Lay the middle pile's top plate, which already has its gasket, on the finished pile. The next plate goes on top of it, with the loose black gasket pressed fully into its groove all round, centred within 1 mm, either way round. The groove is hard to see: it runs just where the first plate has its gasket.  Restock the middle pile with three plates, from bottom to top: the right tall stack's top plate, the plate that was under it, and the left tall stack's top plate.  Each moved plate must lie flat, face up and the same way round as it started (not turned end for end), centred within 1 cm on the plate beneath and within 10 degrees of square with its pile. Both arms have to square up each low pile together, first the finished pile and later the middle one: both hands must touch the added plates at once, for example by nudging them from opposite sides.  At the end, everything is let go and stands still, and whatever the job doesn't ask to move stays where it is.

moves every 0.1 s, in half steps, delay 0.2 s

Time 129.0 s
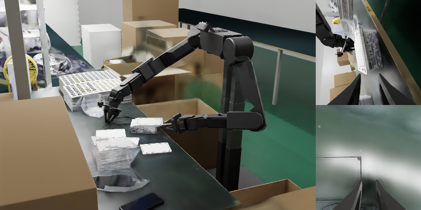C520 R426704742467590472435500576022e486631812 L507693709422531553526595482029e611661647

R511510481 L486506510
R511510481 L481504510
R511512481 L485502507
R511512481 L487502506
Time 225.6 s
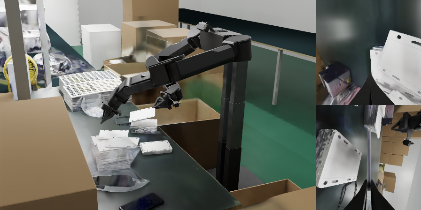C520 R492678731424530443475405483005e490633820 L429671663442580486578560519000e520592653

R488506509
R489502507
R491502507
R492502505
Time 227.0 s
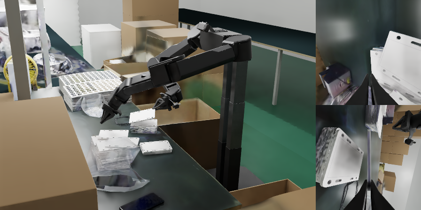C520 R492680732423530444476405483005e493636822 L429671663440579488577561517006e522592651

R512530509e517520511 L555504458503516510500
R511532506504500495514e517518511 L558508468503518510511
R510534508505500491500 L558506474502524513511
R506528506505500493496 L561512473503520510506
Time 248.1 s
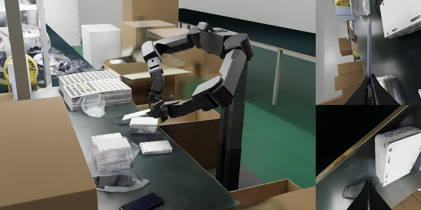C520 R488688749474591467488463408000e483609829 L485671695416531543526595482005e559611621

R450488503518486502500 L518514587508506501500
R475494506510494502500 L503520544
R485494505504500501505 L502524524
R488490498 L497516509
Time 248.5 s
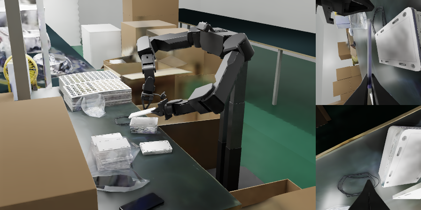C520 R480688750483597482502482402000e478600819 L490675713417532546527595484006e554621628

R488490498 L495510509
R485490499 L498506512
R488490498 L498506512
R490492498 L498506512
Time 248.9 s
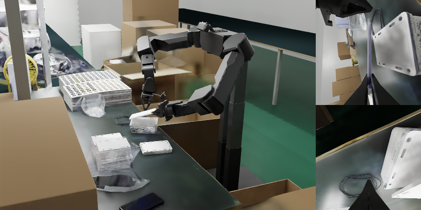C520 R480688751484597484502484401000e478599818 L490677713417532546527595484006e554622629

R494496500 L498506512
R496498501 L498502510
R496496501 L498500506
hold
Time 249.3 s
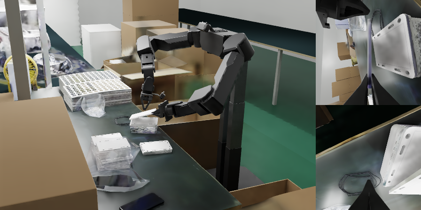C520 R479687750483597483502483401000e478599818 L490678714417532546528595484006e553623629

hold
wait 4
L502504501500498500500
L504510501500496500500
L511524500499494497508
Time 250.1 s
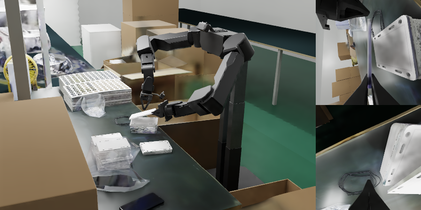C520 R479687750483597483502483401000e478599818 L490678715417531546527595484006e553624630

L511532498498492495500
L510524497498496495500
L507522498498498495514
L508528495496498494500
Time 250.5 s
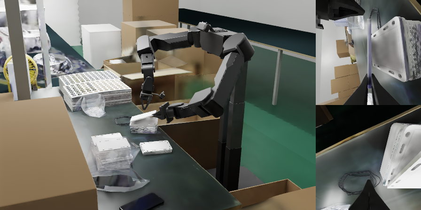C520 R479687750483597483502483401000e478599818 L491681715416532543529595485006e554626631

L510530495496500492496
L508522496498500495491
L506518496
L508524496498500495500
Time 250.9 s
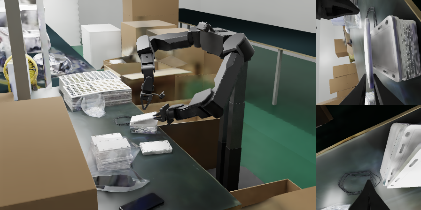C520 R479687750483597483502483401000e478599818 L492684714416534542530594485010e554628631

L510526497496500492500
L509520499498500495500
L509518499
L509520499
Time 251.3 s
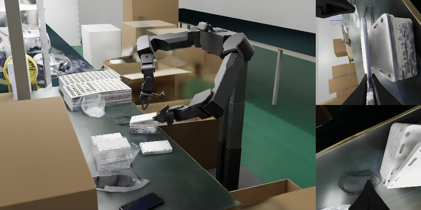C520 R479687750483597483502483401000e478599818 L492686714416535541531594484008e554628632

L509518499
L509516499
L509512499
L509512499
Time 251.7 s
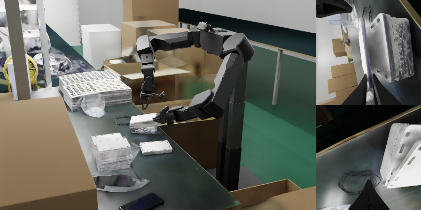C520 R479687750483597483502483401000e478599818 L492687714416536541532593484009e554629632

L509512499
L509512499
L507510498
L504506499
L503504499
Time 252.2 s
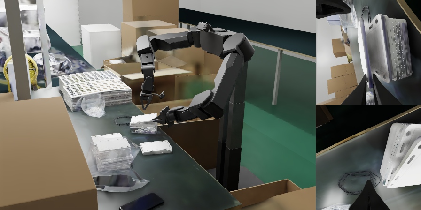C520 R479687750483597483502483401000e478599818 L492688714416536541532593483009e554629632

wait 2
R498506487 L503500499
R499510472
R500522458 L505496498501500498505
R502530448 L508492496501500498505
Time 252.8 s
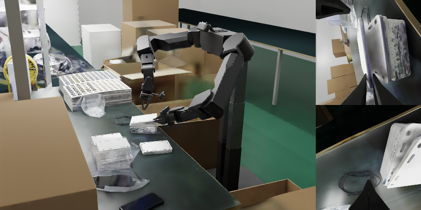C520 R479687750483597483502483401000e477599817 L493688714416536541532593483010e554629632

R504540465 L516486491
R502544482 L526480486
R499536496 L532478475499500502510
R503528497 L534474476499500502510
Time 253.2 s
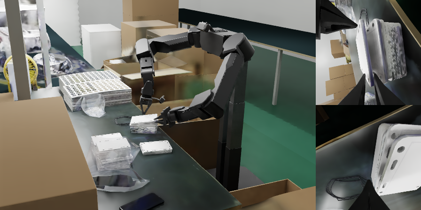C520 R478691742482597483502483402000e476602810 L495688714417538542534592483014e555629631

R508518496 L523468483496506501516
R507512498 L511464487488512498512
R507512498 L481468487474526495496
R507510498 L460472488465536492491
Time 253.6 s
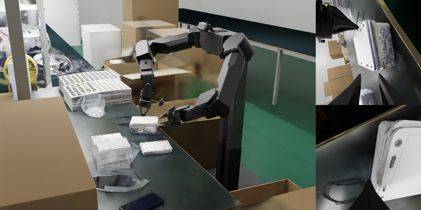C520 R478694741482597483501483402000e476604809 L501687710420542542537591479031e557624627

R507510498 L444476484458538493490
R507510498 L444482497458542491490e436426519
R504510499 L441488500457544489490e431434533
R502506501 L434488493458540491492
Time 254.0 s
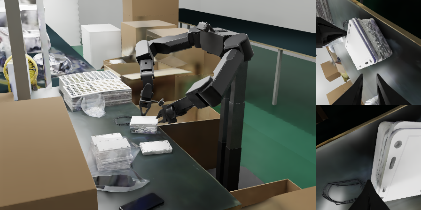C520 R478695741482597483502483401000e476605809 L497686708438563548536576446019e549610627

L427482491457540495493
L431490490453542494495
L438500488453542489495e431452569
L436500488455542490500e439464574
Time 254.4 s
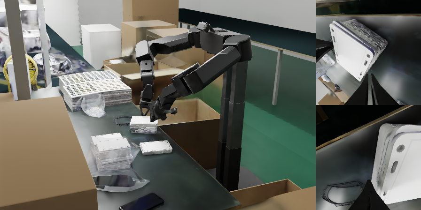C520 R478695741482597483502483401000e476605808 L489687707463583541522551417003e534597636

L441502494464532493500
L441502494467530499500
L459514496478518501505e478514537
L473526499490506503500e497544508
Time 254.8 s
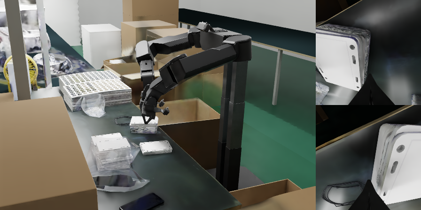C520 R478695741482597483502483401000e476605808 L482691706482596523499523403000e522591650

L493528508
L494516500
L485498499
L484492496e508510490
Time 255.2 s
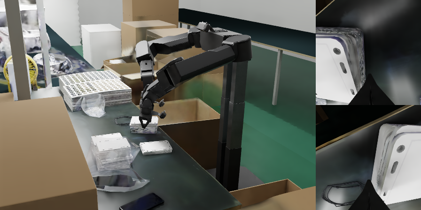C520 R478695741482597483502483401000e476605808 L480697706486598517494516401000e520596655

L485488499e506508489
L492492504
L491492495
L491492495
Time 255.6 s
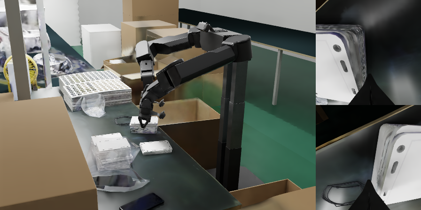C520 R478696741482597483502483401000e476605808 L478697707484597517493516402000e520598655

L492492493
L494494494
L495496496
L497496501
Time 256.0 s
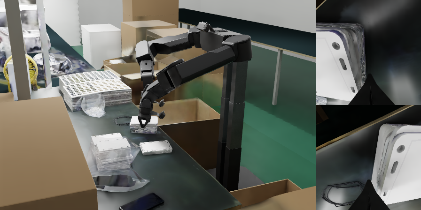C520 R478696741482597483502483401000e476605808 L478696706484597517493516402000e520598654

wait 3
R501500498500500500533 L500500500500500500534
R500500500500500500533 L500500500500500500534
R500500500500500500523 L500500500500500500524
R500498500500500500505 L500500500500500500505
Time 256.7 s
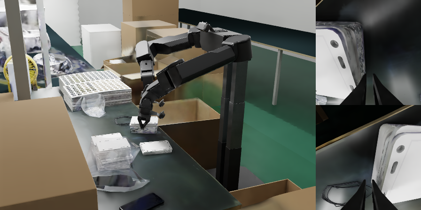C520 R478696741482597483502483401018e476605808 L478696706483597517493516402020e520598654

hold
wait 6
R498500499500500500506 L501500503500500500505
R498500499499500502506 L501500503500500500505
hold
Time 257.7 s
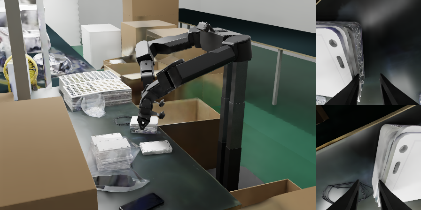C520 R478696742483597484502484401032e476605808 L478696706483597516494516401034e520598654

hold
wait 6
R501500498498500499495 L499500502500500500495
R501500498498500499495 L499500502500500500495
R498500499500502500490 L500500500500500500490
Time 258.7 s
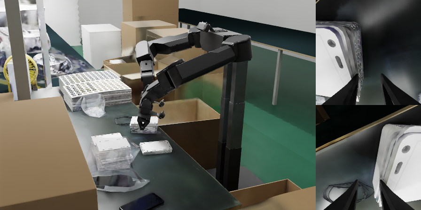C520 R478696742482597484502484401034e476605808 L478696705483597516494515401036e520598654

R499500502502500501490 L501500498498500499490
R500500500500500500490 L501500498498500499490
R502500501500500500490 L500502500500500500490
R499500502500500500493 L500502500500500500493
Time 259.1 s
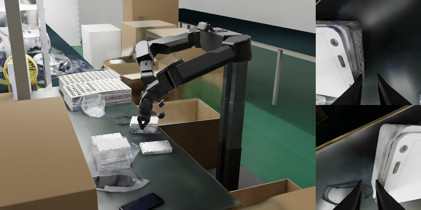C520 R478696741482597483502483401020e476605808 L477696706483597517494516401022e520598654

hold
hold
hold
hold
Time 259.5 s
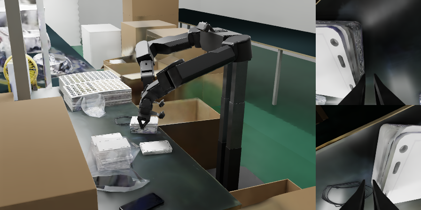C520 R478696741482597483502483401012e476605808 L477696706483597517494516401013e521597654

R501494504 L501494496
R501488509 L502488494
R502466513 L500466483
R499446525 L500446477e519474464
R492426535499502502514 L497430456499498502514e532464448
R492418540497500501514 L497426450501498503514
R496424545497500503526 L497426444501500503524
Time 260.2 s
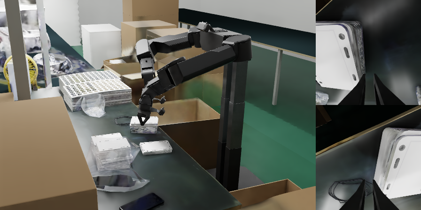C520 R480690745484597485502485401014e477602812 L478690704484597517493516401016e522593651

R498430552499500502519 L492428444501500503518
R500448540497500501516 L496450452499498502515
R497460526497500501508 L498466465499498502507e526486469
R503480514500500500505 L504484484e518500479
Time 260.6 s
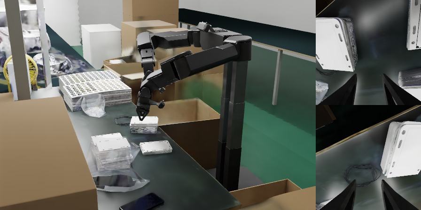C520 R479677754483597484502484401043e478593822 L477677694484597517494516401044e528585643

R498488506 L503492492
R499492502 L506502496
R497494501 L506502496
R497492501 L506502496
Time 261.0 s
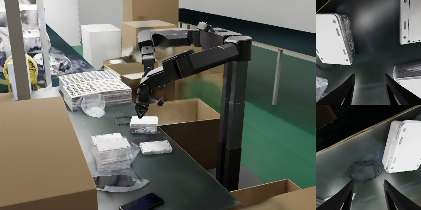C520 R479675756483597484502484401049e479590826 L476673692483597516493515401048e530583640

R497494501 L506502494
R497494501 L504502495
R499496502 L501502496
hold
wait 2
